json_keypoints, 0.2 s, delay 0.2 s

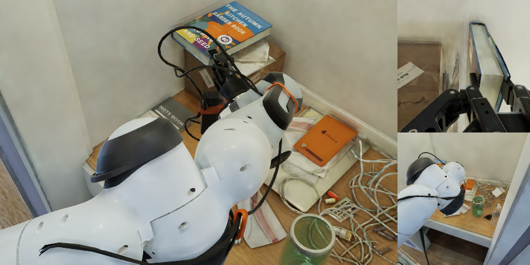R 698 356 228, 19 98 9, -3 -8 100, 32. Camera 169 -361 915, 38 56 -74, 83 -56 0
{"arm": {"points": [675.5, 238.2, 217.8, 698.7, 357.8, 202.8, 697.2, 353.4, 254.1]}}

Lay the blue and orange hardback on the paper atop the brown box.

{"arm": {"points": [692.4, 218.2, 221.5, 716.0, 336.3, 225.6, 715.3, 334.0, 245.7]}}
